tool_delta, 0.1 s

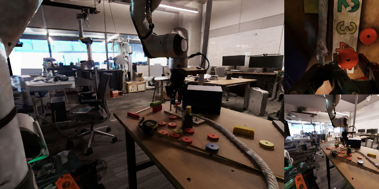R 172 199 708, 0 100 0, -84 0 -55, 36. Camera 269, 0 22 98, 100 2 0

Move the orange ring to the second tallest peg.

R500501506500500500464
